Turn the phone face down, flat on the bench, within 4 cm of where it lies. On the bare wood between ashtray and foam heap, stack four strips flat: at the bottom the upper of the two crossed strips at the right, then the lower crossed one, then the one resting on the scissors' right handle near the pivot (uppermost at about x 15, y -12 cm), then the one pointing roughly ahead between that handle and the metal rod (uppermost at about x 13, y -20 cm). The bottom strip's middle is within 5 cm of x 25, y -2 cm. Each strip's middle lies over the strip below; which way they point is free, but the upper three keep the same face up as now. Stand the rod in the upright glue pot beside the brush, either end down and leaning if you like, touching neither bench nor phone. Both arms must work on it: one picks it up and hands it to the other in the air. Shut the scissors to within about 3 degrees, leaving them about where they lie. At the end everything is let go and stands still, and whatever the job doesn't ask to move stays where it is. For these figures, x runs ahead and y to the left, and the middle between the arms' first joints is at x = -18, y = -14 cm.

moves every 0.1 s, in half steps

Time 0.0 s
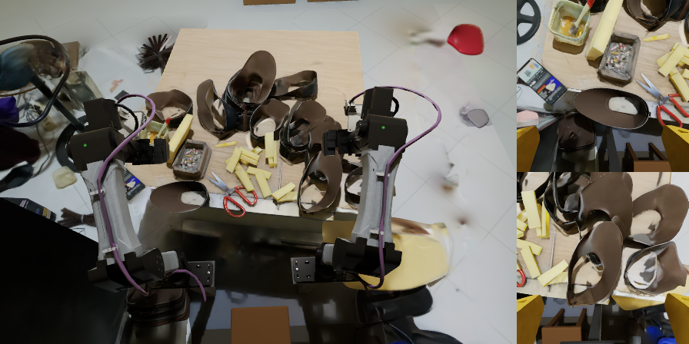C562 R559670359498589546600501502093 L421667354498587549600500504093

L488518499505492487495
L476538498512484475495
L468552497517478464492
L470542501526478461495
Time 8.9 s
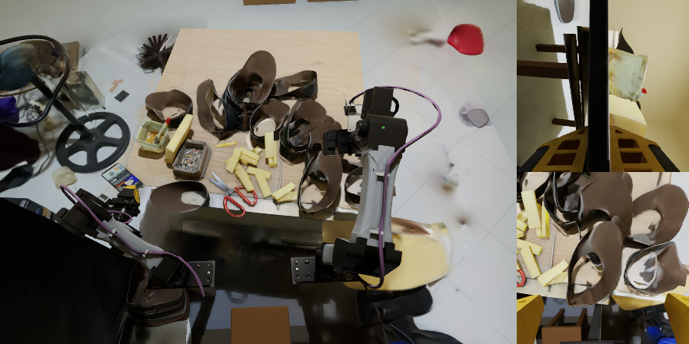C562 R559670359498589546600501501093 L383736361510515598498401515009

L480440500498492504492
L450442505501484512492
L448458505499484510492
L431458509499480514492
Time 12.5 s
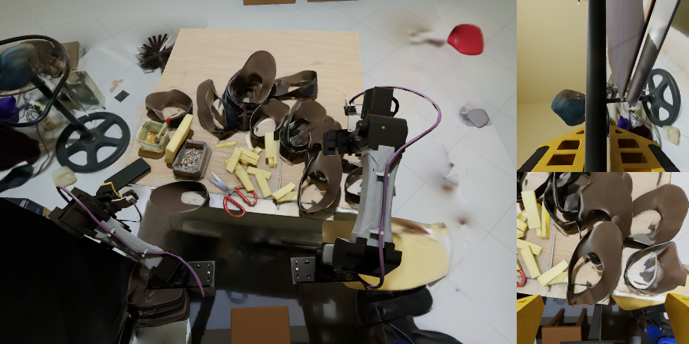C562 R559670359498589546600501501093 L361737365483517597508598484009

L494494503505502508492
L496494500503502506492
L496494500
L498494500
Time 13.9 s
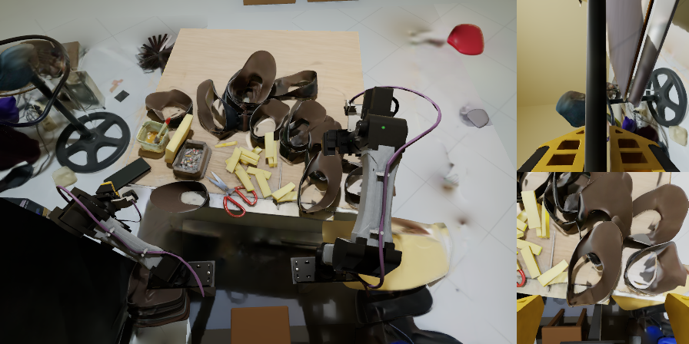C562 R559670359498589546600501501093 L361737365483516597504599485009

hold
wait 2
L498506502500500500514
L498512502500500500506
L498516502
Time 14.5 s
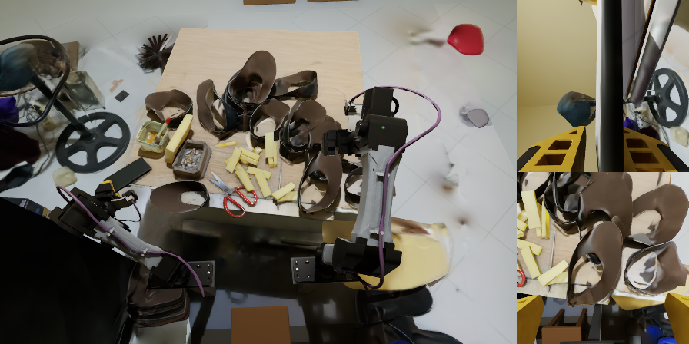C562 R559670359498589546600501501093 L360737365484515597504599485017

L500524500500498498508
L500524500500498498511
L498520500500498500507
L498516500500498500515
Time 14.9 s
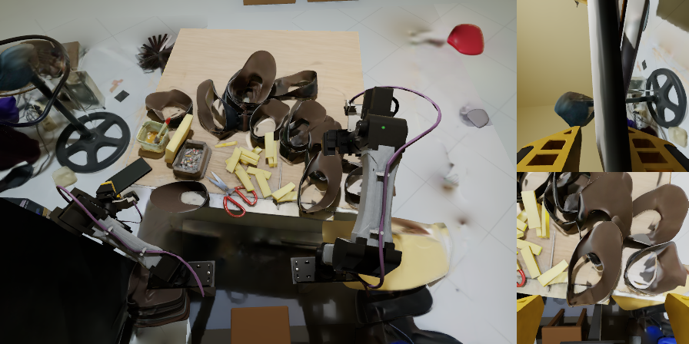C562 R559670359498589546600501501093 L360739365484515598503599485029

L498514500500498500514
L502518498498498496508
L502518498497498494500
L502516498497498494500
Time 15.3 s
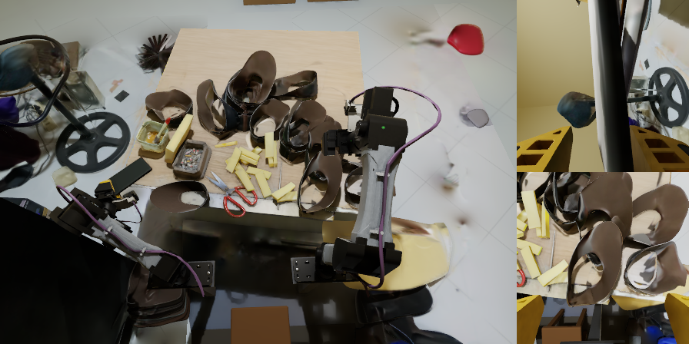C562 R559670359498589546600501501093 L360739366484514598502599486040

L502516498497498494500
L502518496497496494500
L502516496497496494500
L502510498
L500504498
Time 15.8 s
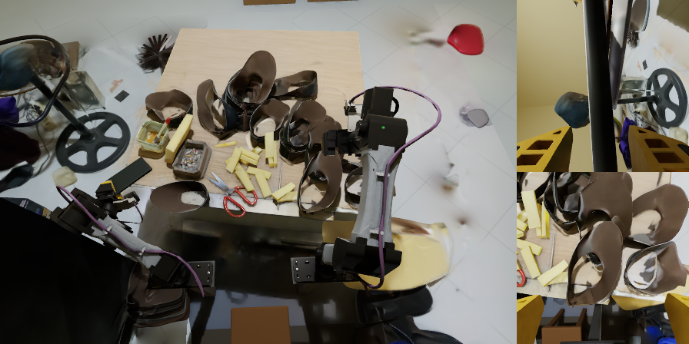C562 R559670359498589546600501501093 L360741365484515598503599486040

L500504498
hold
hold
L502504500
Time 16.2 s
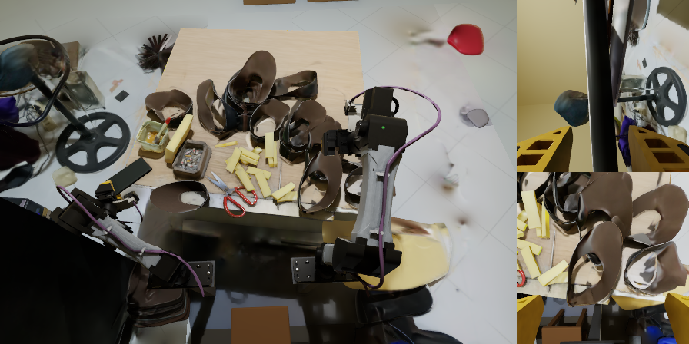C562 R559670359498589546600501501093 L360741365482515597504599486040

L504504500
L504502500
L504502500
hold
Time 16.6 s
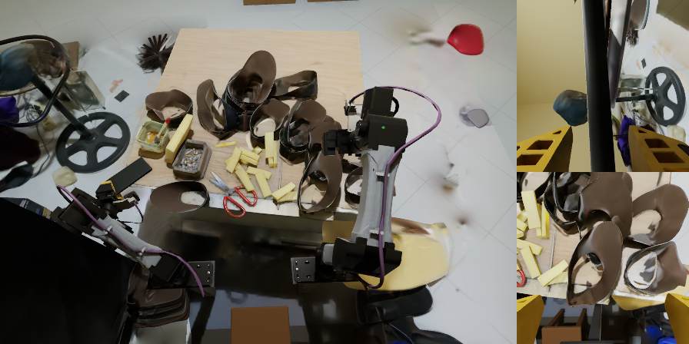C562 R559670359498589546600501501093 L360741365482515597504599485040

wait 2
L506500477
L510500455498498500500
L512498437
L507488429500498504500
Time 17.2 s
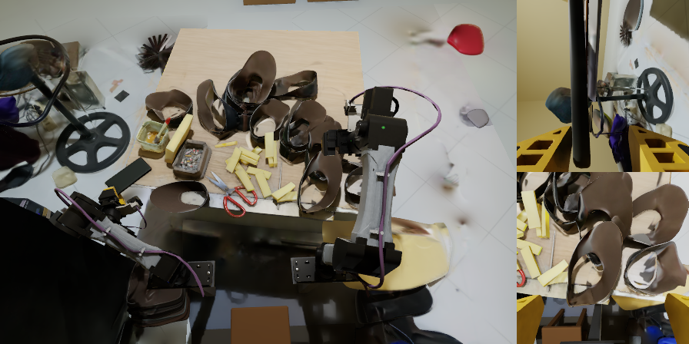C562 R559670359498589546600501501093 L363744361481518597509598483040

L503478429501500510500
L507476431501502510500
L505464453501504514500
L503458474503508514500
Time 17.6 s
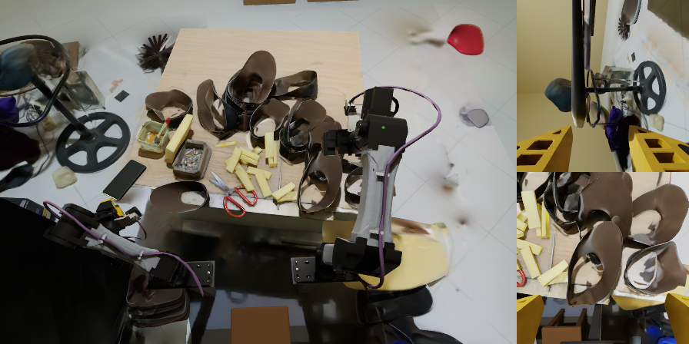C562 R559670359498589546600501501093 L363743349477519595511598483040

L503432494503510514500
L504414498503508510500
L514398501497506492500
L520396500492504477500
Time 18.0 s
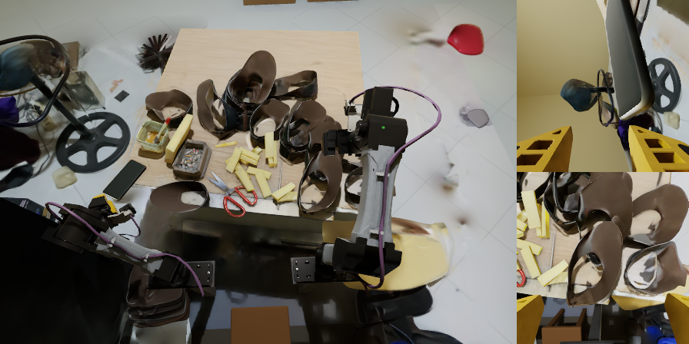C562 R559670359498589546600501501093 L363729348477516596505599485040

L538408498484502457500
L552428499478502444500
L575464503474502438500
L585488504474504440500
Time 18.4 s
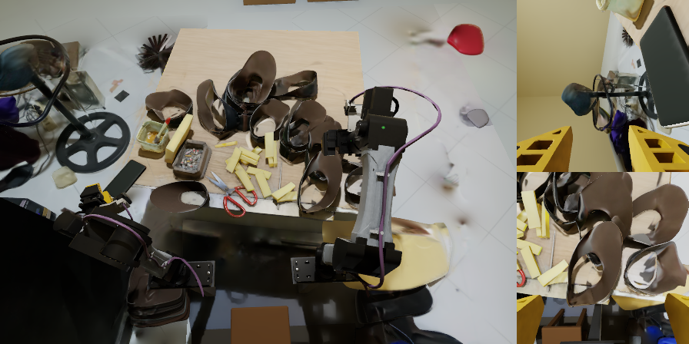C562 R559670359498589546600501501093 L370713350482524595518596479040

L581500502475502448500
L581496502476504456500
L583486504478504462500
L587476506479504466500
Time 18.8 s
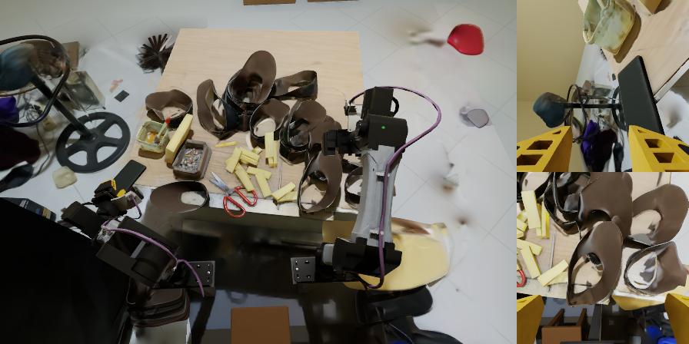C562 R559670359498589546600501501093 L383712351491537592534588468040

L564474502483502473500
L564472502484502475500
L568472501484502475500
L583464506483506473500
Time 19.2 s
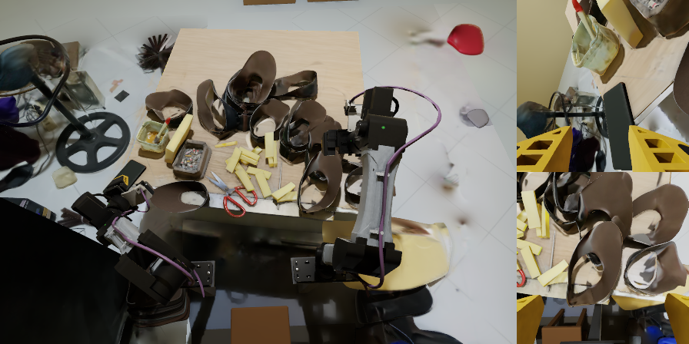C562 R559670359498589546600501501093 L393711352497544590542582461040

L565464504488504479500
L564464502486502479500
L570466501484500477500
L585460504484502475500
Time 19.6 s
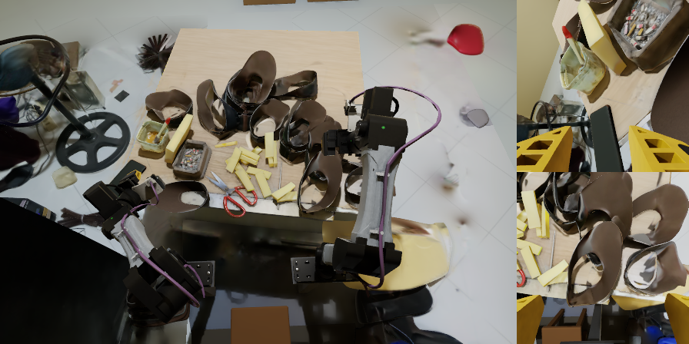C562 R559670359498589546600501501093 L407707355507551586548574452040

L562458500488500481500
L560464496486498481500
L566470496482498482500
L584466500480500482500
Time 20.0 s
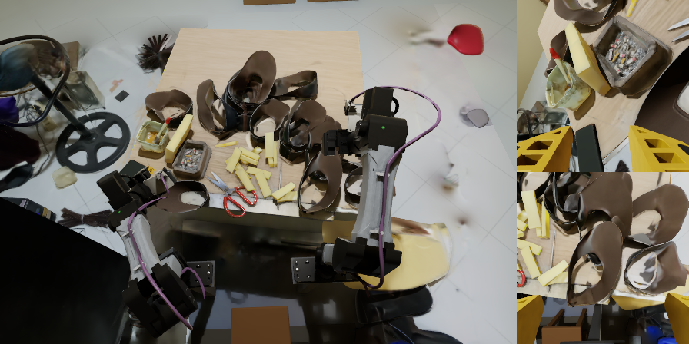C562 R559670359498589546600501501093 L419705356515557581552565444040

L562466496486498485500
L556470495485492485500
L560476492483492486500
L578472496481494486500
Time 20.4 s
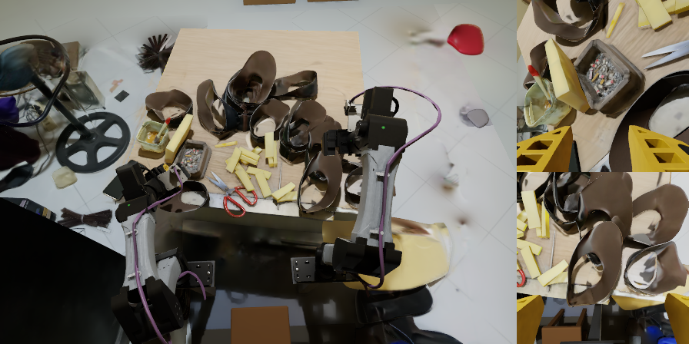C562 R559670359498589546600501501093 L429705357520563575555557438040

L556468497487494491500
L550474495485490491500
L554482495483488492500
L572486497479490490500
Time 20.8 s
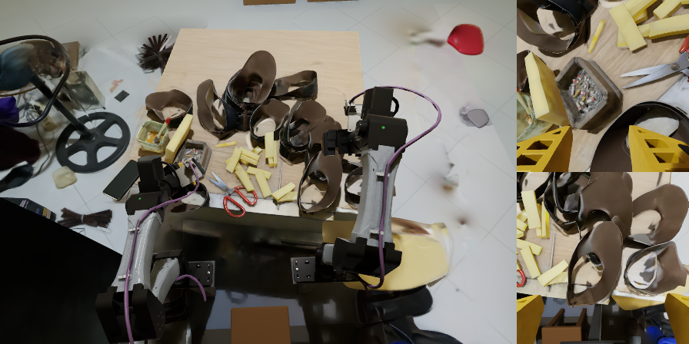C562 R559670359498589546600501501093 L443704357524570567556547431040

L552484497483490492500
L544486498483486494500
L550490497482486496500
L570492497478488496500
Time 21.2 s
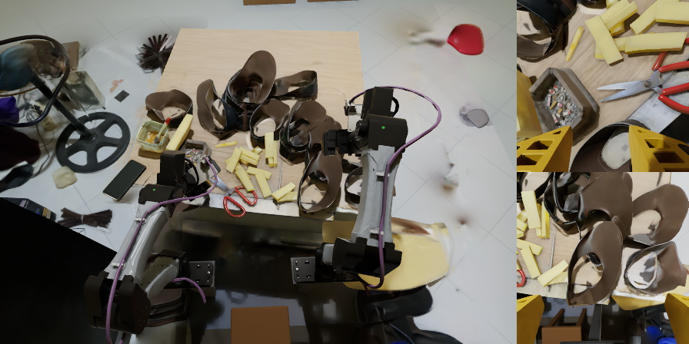C562 R559670359498589546600501501093 L454707356526577559557537427040

L554488499483490496500
L546488500483486496500
L552492499482486496500
L568494499477488494500
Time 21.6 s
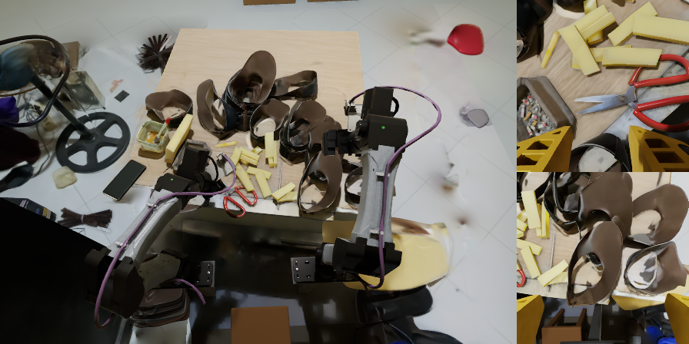C562 R559670359498589546600501501093 L466710356526583550559527424040

L556490499482492496500
L552490499482490496500
L558490498482490496500
L576494499477492494500
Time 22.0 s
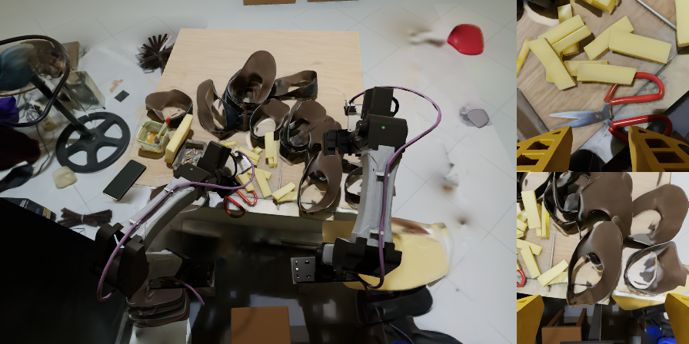C562 R559670359498589546600501501093 L477712355526588540560518422040

L558494496482492496500
L556494497480490496500
L562494496477492494500
L578496496475494494500
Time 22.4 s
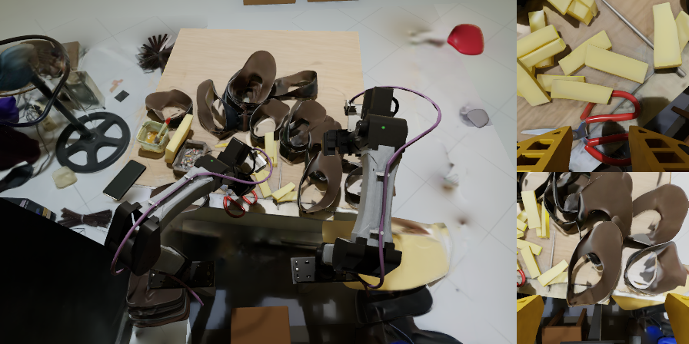C562 R559670359498589546600501501093 L488715356526591532563509423040

L560494494479494494500
L561496490475496494505
L567496487473496493505
L581498490471498493500
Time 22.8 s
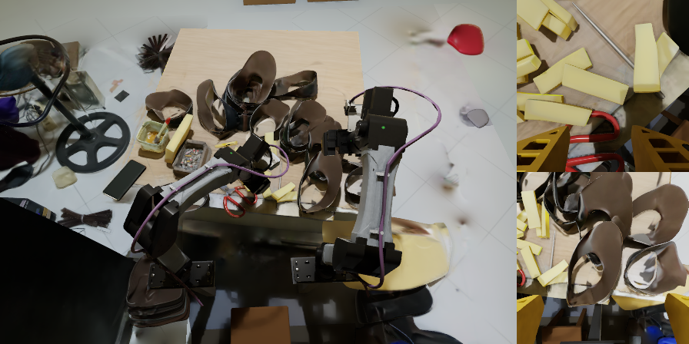C562 R559670359498589546600501501093 L499718357527594523564500424044

L565498484473498493500
L555494483475498494500
L545490484477498494500
L543490486479498494500
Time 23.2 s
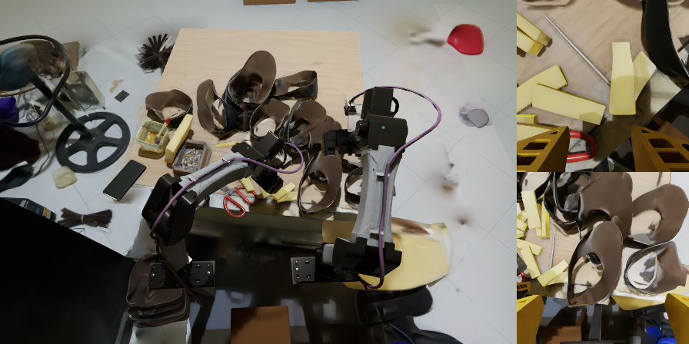C562 R559670359498589546600501501093 L509720356529595515566492425044

L539492484480500496500
L530490483482500496500
L525488486484502498500
L521486486486502497500
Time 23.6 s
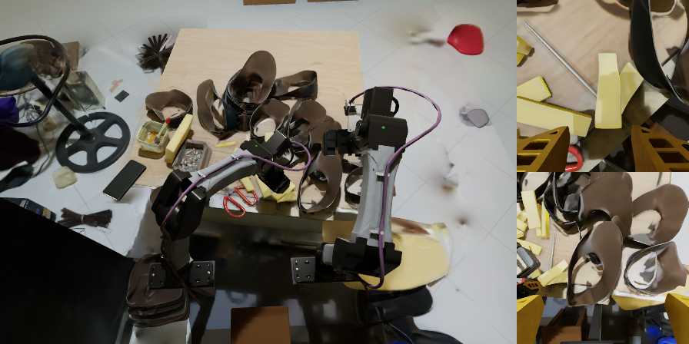C562 R559670359498589546600501501093 L513722356530595510566487426044

L519486488486502497500
L519488486488502497500
L519488486488502497500
L515486485488502499500
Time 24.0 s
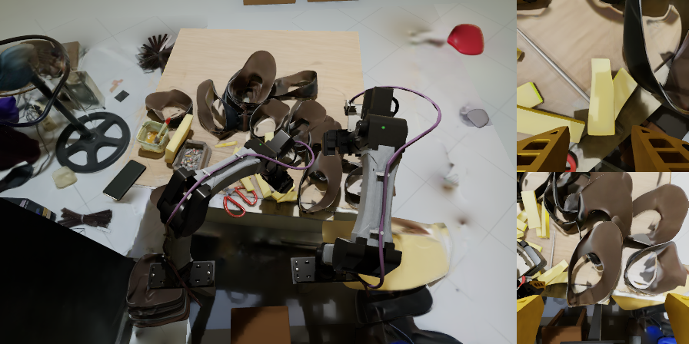C562 R559670359498589546600501501093 L516722356531595507566484427044

L511484487490502499500
L505482487492502499500
L501484488492504499500
L501484488492504499500
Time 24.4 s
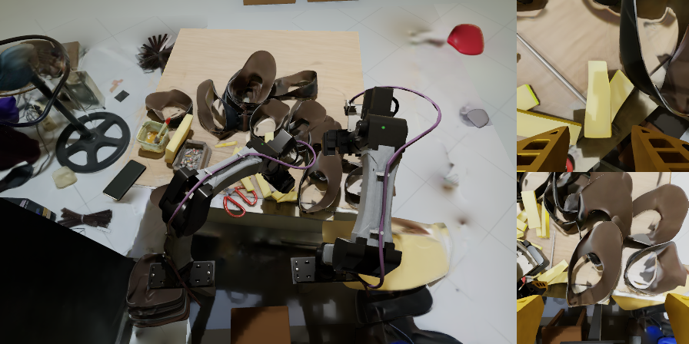C562 R559670359498589546600501501093 L517722356531595506567483427044

L501484488492504499500
L499486490494504499500
L497492492
L495498494
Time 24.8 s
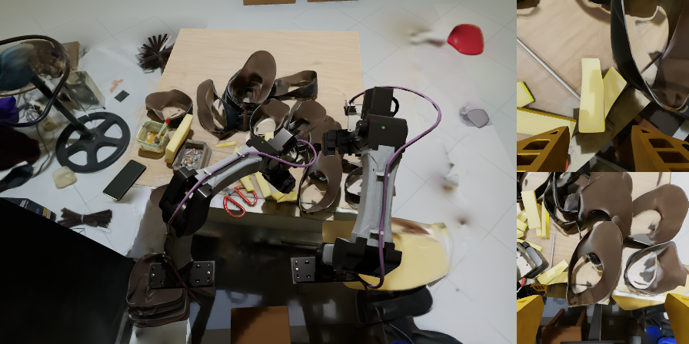C562 R559670359498589546600501501093 L518721354531595503566480427044

hold
L498498504
L501498506
L500498504
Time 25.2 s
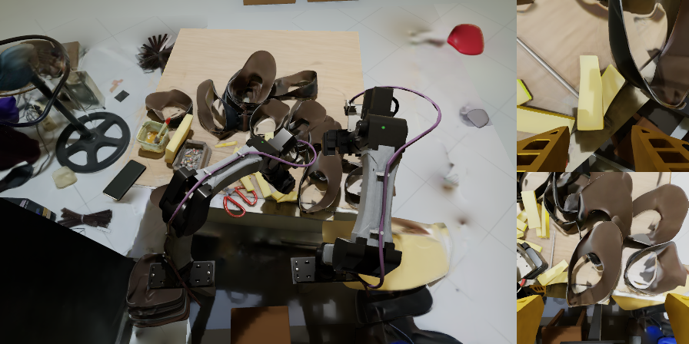C562 R559670359498589546600501501093 L517720354531595502566480427044

hold
hold
hold
L505528506
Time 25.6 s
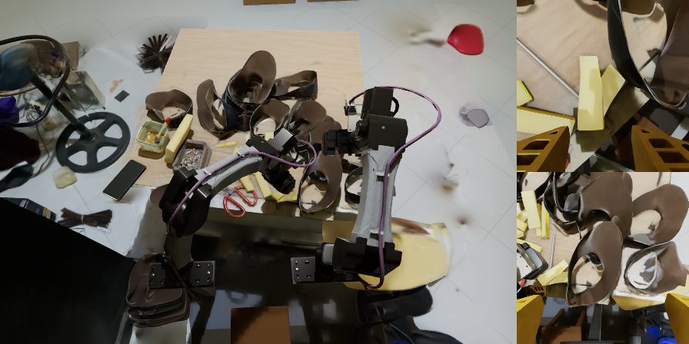C562 R559670359498589546600501501093 L518720354531595502565480427044

L507550505
L507564507
L504572504
L502566504
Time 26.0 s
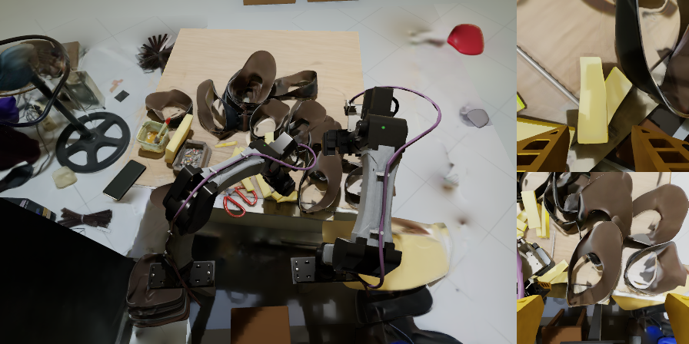C562 R559670359498589546600501501093 L518727354530595501565480427044

L502554504
L503546506
L502542504
L502534502
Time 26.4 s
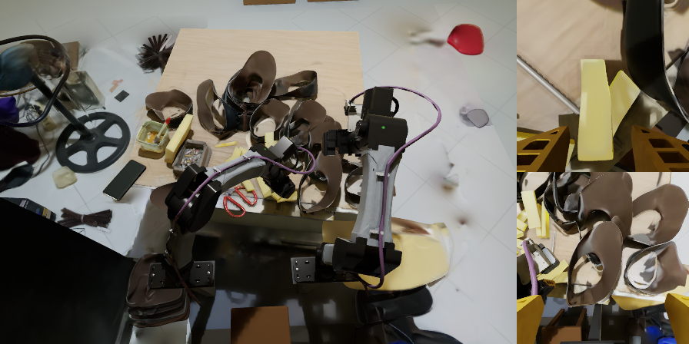C562 R559670359498589546600501501093 L518732355531595502565480427044

L500534500
L498534500
L496538498
L496542498
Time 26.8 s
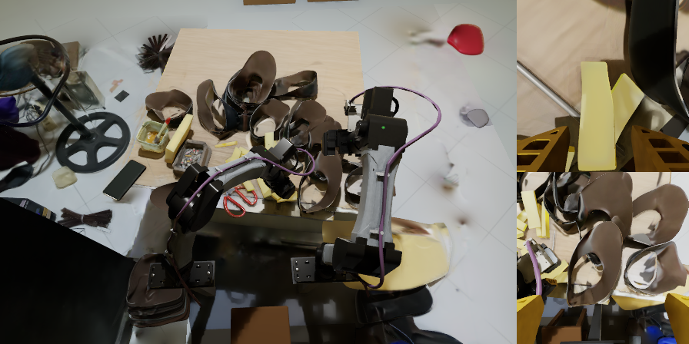C562 R559670359498589546600501501093 L519734355531595502565480427044

L498536498
L498528498
L496522498
L496520496
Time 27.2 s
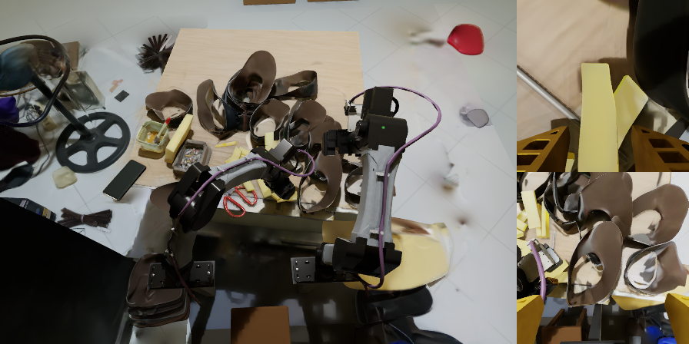C562 R559670359498589546600501501093 L519735355532595502565480427044

L496520496
L495520494
L496516496
L498510500
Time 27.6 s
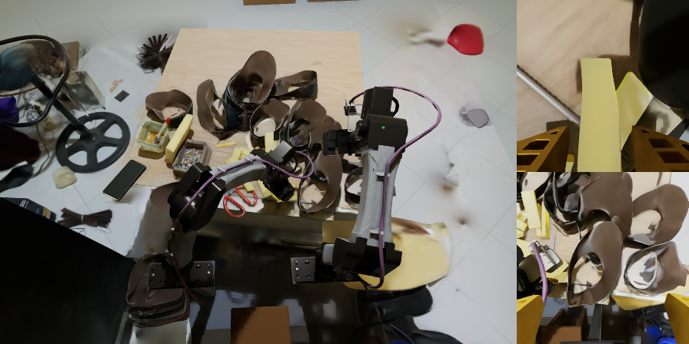C562 R559670359498589546600501501093 L518737354531595502565480427044

L500506502
hold
hold
hold
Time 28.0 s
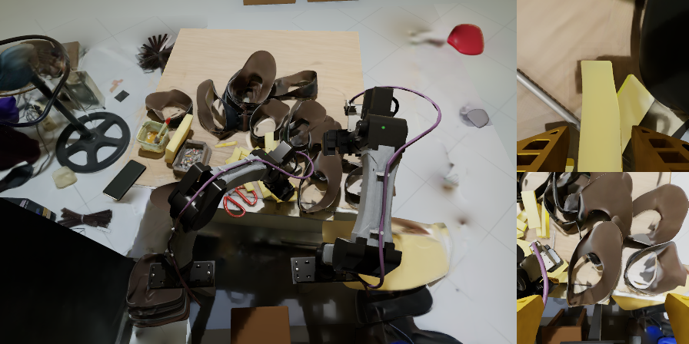C562 R559670359498589546600501501093 L519738355532595502565480427044

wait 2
L498500498500500502495
L498500498500500502495
L496500500500500502492
L496500500500500502492
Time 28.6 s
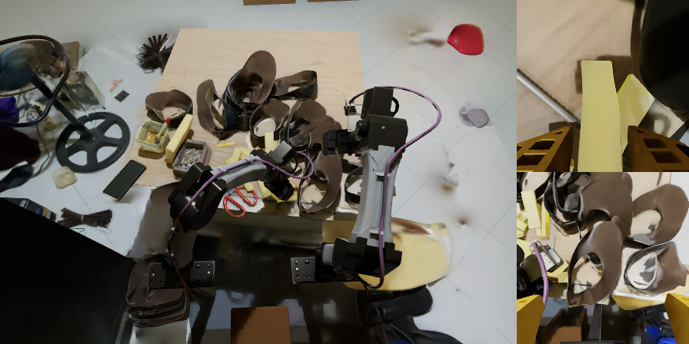C562 R559670359498589546600501501093 L519738355532595502565480427036

L496500500500500502492
L498500498500500502492
L498500500500500502492
L498500500500500502492
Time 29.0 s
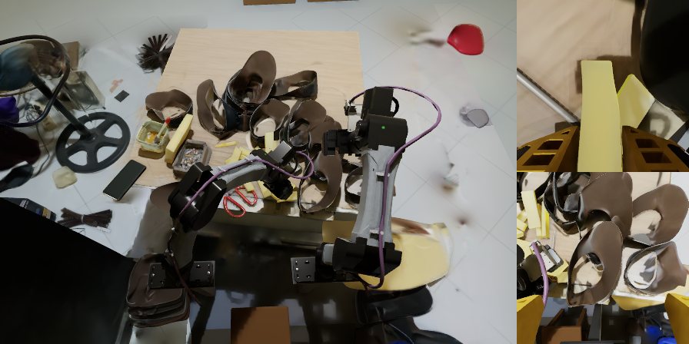C562 R559670359498589546600501501093 L519738355532595502565480427029

L496500500500500502492
L498500500500500502492
L498500498500500500492
L498500498500500500495
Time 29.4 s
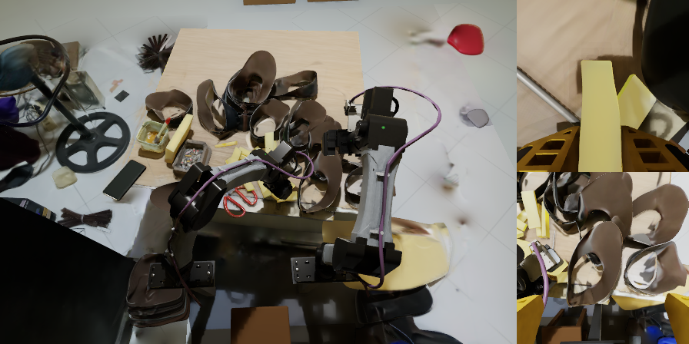C562 R559670359498589546600501501093 L518738355531595503565481427027

L498500498500500500506
L498488498
L500476498
L500438500
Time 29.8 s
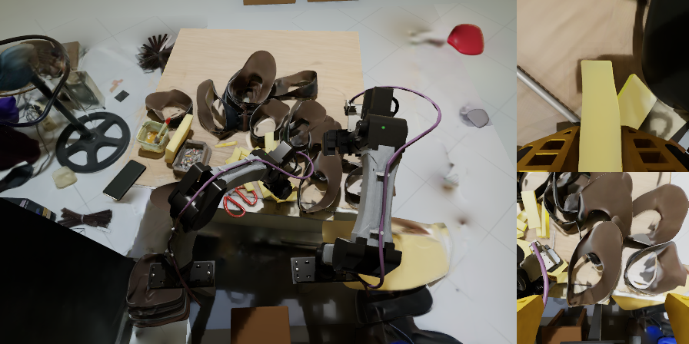C562 R559670359498589546600501501093 L518738354530595502565481427027

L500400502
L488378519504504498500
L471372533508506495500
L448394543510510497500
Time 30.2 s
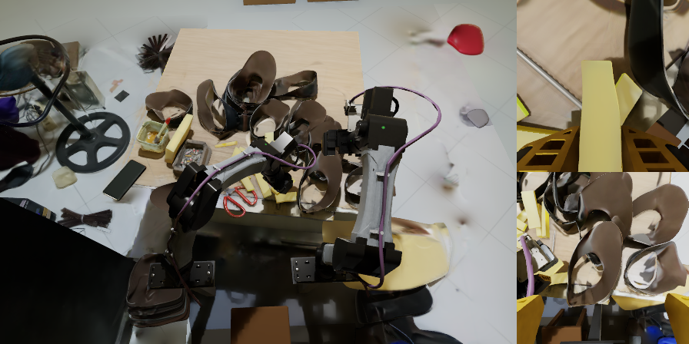C562 R559670359498589546600501501093 L516728357529596501564482426027

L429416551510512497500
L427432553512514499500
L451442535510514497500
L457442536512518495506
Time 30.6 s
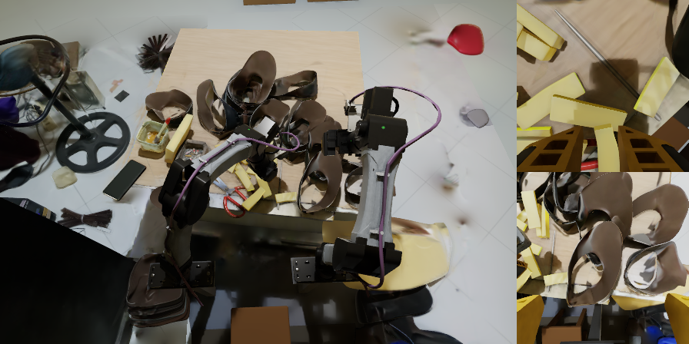C562 R559670359498589546600501501093 L504724365526597502563484424022

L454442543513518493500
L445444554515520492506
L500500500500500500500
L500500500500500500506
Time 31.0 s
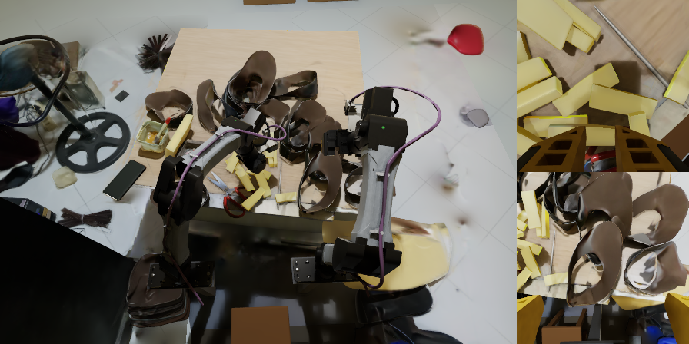C562 R559670359498589546600501501093 L497723371525597503561487421018

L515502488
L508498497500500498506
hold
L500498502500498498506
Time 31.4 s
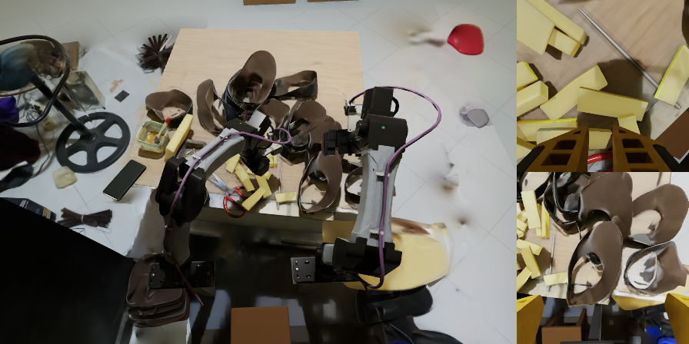C562 R559670359498589546600501501093 L499723369524597503559487420013

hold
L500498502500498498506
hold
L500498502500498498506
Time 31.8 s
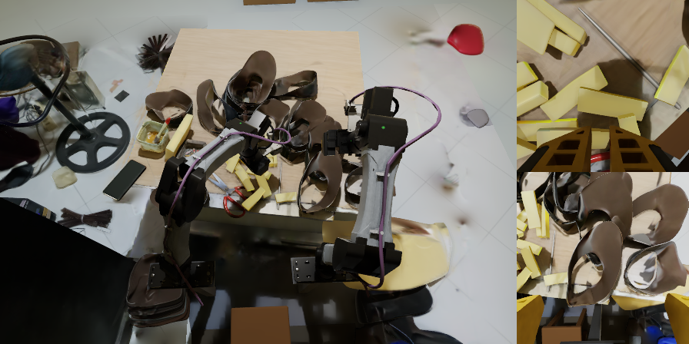C562 R559670359498589546600501501093 L499723369524597503559487420009

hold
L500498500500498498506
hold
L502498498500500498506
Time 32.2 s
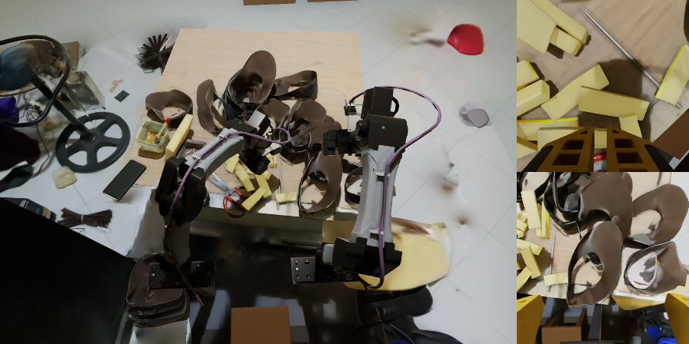C562 R559670359498589546600501501093 L499723369524597503559487420005

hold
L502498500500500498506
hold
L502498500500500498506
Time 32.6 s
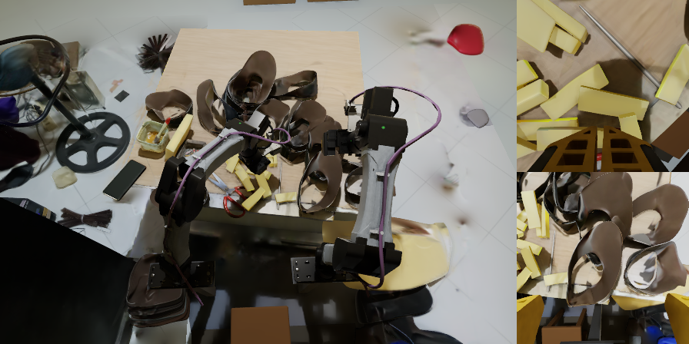C562 R559670359498589546600501501093 L499723369524597502559487421001

hold
L502498500500500500506
hold
L493496473504492502523
L484496443507486505523
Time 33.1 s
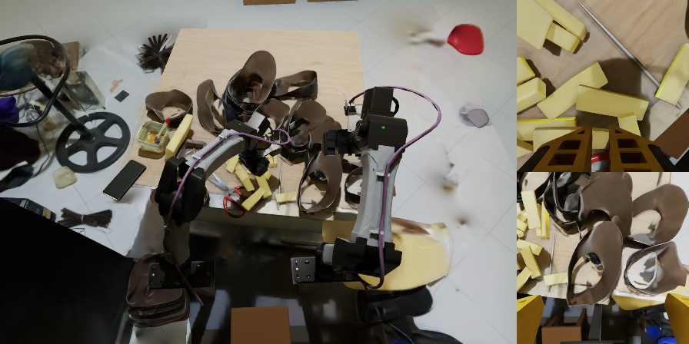C562 R559670359498589546600501501093 L497725367524597501561486422015

L479490426511482507514
L489468449517484504500
L499462468522486504524
L496472478520484504524
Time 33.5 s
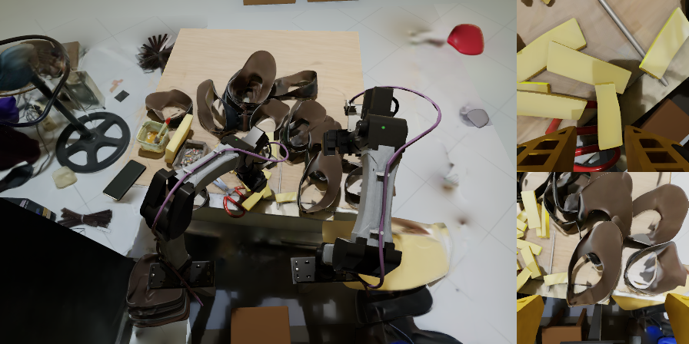C562 R559670359498589546600501501093 L494724355520598503567489427039

L490484475519486506513
L490484477517488506500
L493480487517490504500
L495478494516490502500
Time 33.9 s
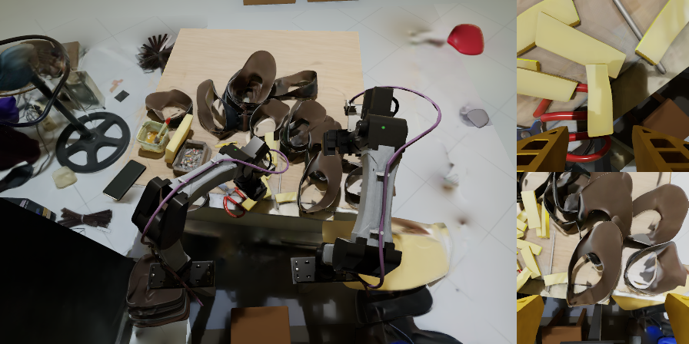C562 R559670359498589546600501501093 L493724350517598506571492430046

L495480494516492502500
L495482494514494503500
L497482492514494503500
L497482494514494503500
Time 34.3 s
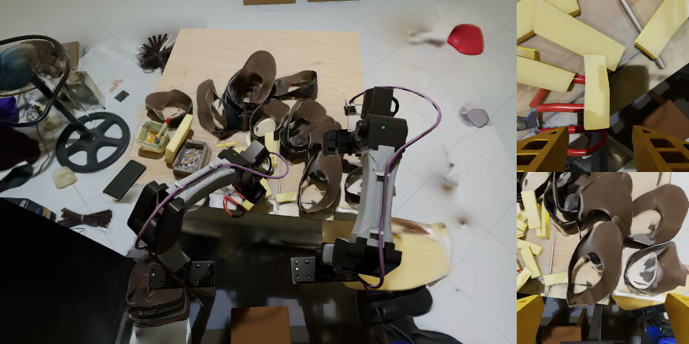C562 R559670359498589546600501501093 L492724347516598508573494432046

L498482498514496503500
L498482504514498503500
L499482508512498501500
L499484510512500501500
